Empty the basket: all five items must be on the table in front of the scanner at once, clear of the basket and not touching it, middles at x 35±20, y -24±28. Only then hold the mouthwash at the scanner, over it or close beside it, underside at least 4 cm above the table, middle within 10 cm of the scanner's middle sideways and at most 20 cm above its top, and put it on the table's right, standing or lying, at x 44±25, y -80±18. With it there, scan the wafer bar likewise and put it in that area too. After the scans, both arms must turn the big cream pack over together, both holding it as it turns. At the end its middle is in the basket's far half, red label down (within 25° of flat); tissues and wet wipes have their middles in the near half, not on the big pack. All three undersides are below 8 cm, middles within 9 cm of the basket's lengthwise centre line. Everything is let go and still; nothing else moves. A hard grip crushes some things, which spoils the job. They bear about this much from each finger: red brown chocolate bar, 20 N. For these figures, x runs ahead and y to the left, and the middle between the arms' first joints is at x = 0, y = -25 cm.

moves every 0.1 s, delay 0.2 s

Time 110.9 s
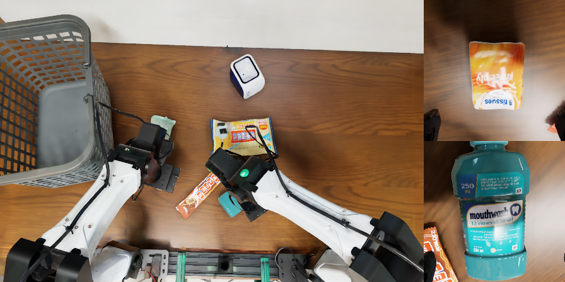C569 R525688280509599506560499420097 L463689291502600509596500472084

R500523503 L501522506
R502529503499501499500 L500528505499498500500
R509529498497501497500 L498529497497498500500
R510526497498501497500 L497526493496498500500
R509519496 L498520491496498500500
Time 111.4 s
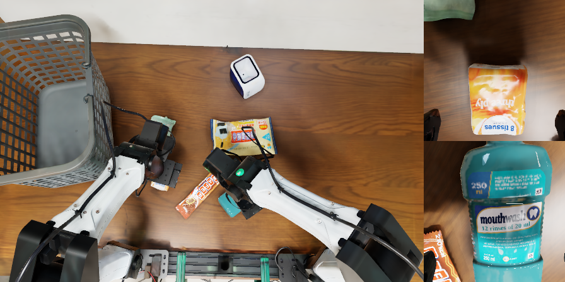C569 R523693282508599507560501420097 L464694296503599512596501473084

R510517496 L499517491497499500500
R509515497 L499516491
R510516496 L499516490
R510516496 L499516489497499500500
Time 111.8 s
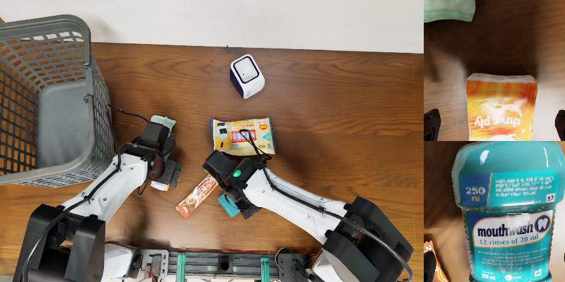C569 R522698282508599507560500420097 L464698297503599512597501474084

R511516496 L499516489497499500500
R511514496 L499514489497499500500
R511511496498501498495 L499512489497499500500
R510508496498501498495 L499511489497500500500
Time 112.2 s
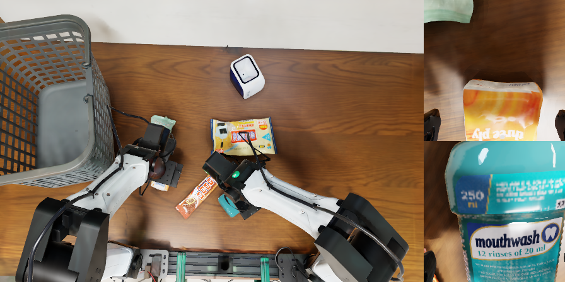C569 R522701282508599507560500420097 L464701297503599512597501474084

R510507497499501498491 L499510489
R510507497499501498491 L499509489497500500500
R509507497499501499491 L499508489497500500495
R508505498499500499491 L499508490498500500495
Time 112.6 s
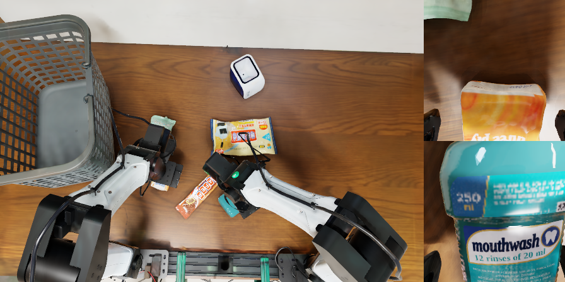C569 R523702282508599506560500420087 L464702297502599511597500474084

R505503499499500499491 L499506492498500500491
R502501500500500500491 L500503495499500500491
R501500500500499500491 L501501498499500500491
R501500500500499500491 L501501499500500500491
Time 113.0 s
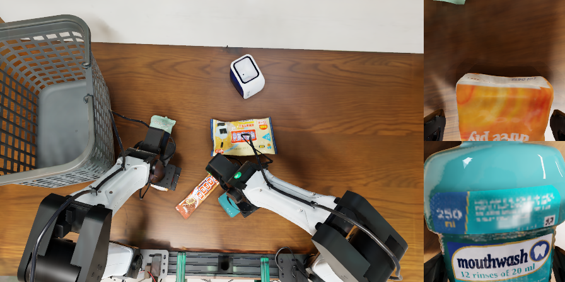C569 R525703281510599505559498419073 L463704295502600509597500474075

R500500500500499500491 L501500500500500500491
R500500500500499500495 L501500500500500500491
R500500500500499500495 L501500500500500500491
R500499500500499500495 L501500500500500500491
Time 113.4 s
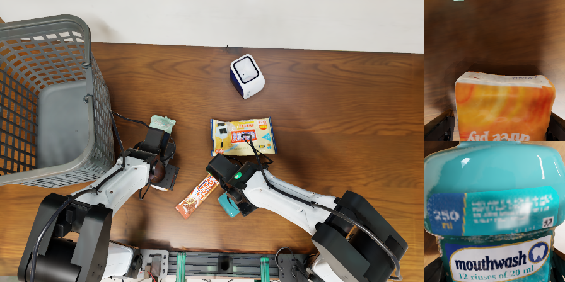C569 R525703281510599505559498419068 L463704295502600509597500475061

R500500500500499500505 L500500500500500500491
L500500500500500500491
L500500500500500500491
L500500500500500500495
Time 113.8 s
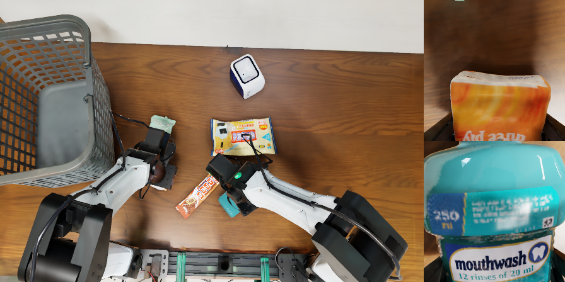C569 R525703281510599505560498420068 L463704295502600509597500475053

L500500500500500500495
L500500500500500500495
L500500500500500500505
hold
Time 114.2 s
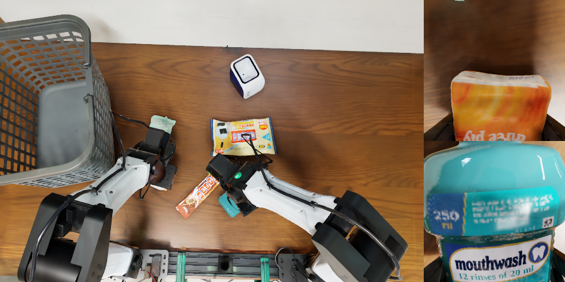C569 R525703281510599505560498420068 L463704295502600509597500475053

hold
R500475498501499499500 L499476500
R500451496502497498500 L499452501502499499500
R496433514508490499500 L500429514509497498500
R484424541517484503500 L501416531517495496500
R485440552517482502500 L499425528515495496500
R493459551513483500500 L497438522512495497500
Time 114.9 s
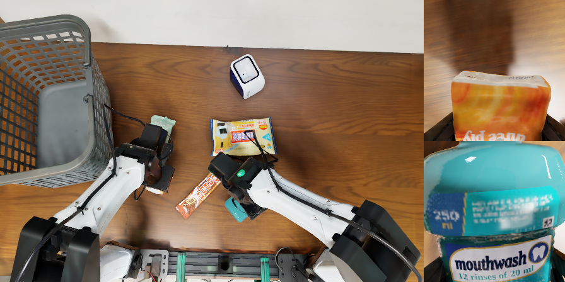C569 R528693279515599502563492423068 L462692292501600505597500476053

R499470550511485498500 L496445516511495497500
R499478538508488497500 L497456514510496498500
R498482538507488497500 L497454513510496498500
R498483542506488497500 L496451511510496498500
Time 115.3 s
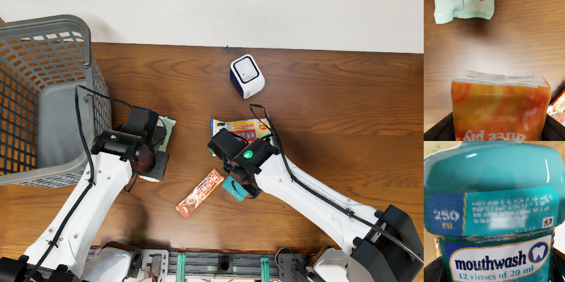C569 R526682293512598514575500433068 L462675296503599513598500480053

R498481549507488498500 L494444512511495497500
R498482540507489498500 L495452511511496497500
R498482539507489498500 L495452510511496497500
R496482544508488498500 L495451507510496497500
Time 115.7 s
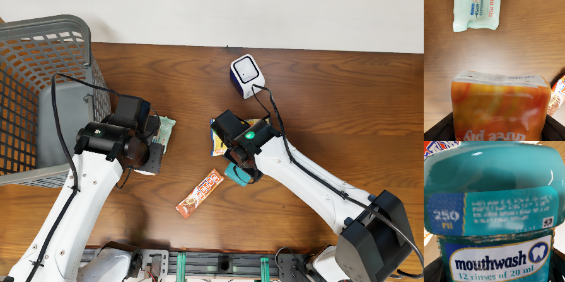C569 R527681303513598517581499442068 L461663298503598518599500484053

R497482551508488499500 L494444509511496497500
R497483542508490499500 L495454508511497497500
R497482541508489499500 L494455507511497497500
R496482544508488499500 L492453504509496497500
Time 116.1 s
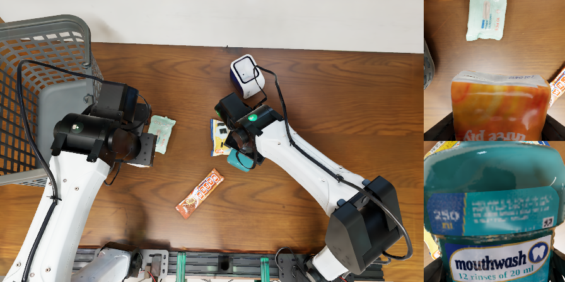C569 R528680312513597519586499450068 L459652300504597522599499487053

R497481551509488499500 L491445506511496497500
R498482542508490499500 L494456506510497497500
R497482541508489499500 L491461506509497498500
R496481545509488500500 L488461505508497498500
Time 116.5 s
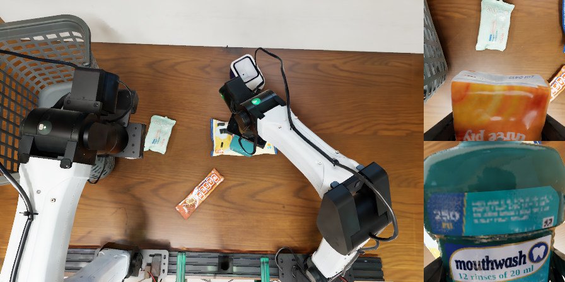C569 R529679325511597523592499460068 L456637301504595532600498492053

R497480551509487500500 L484454506509496498500
R498481541508490500500 L488462505508498498500
R497482541508489500500 L484466505509499499500
R496481545509487501500 L478469505508499499500
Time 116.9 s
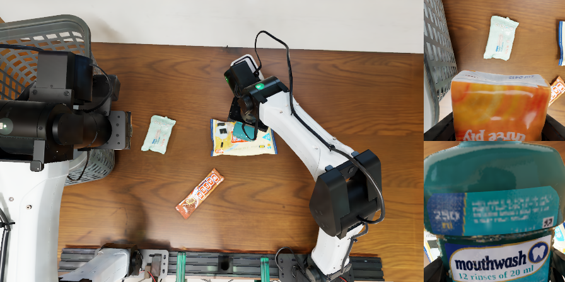C569 R531679336510596528596499471068 L452626303503593538600497499053

R496480552510486501500 L473466505509499500500
R499480554510485501500 L469472505508499501500
R498480554510484501500 L465479504507500501500
R497480553510484501500 L463485504505500501500
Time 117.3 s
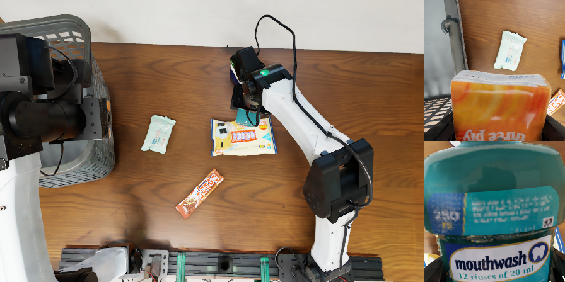C569 R532679348507594532598499482068 L443617305501590544600496505053

R497481552511483501500 L463491503504502501500
R498481551512482501500 L464496503502503501500
R499481550512482501500 L464499502502503501500
R497480538510487501500 L466506502500503500500
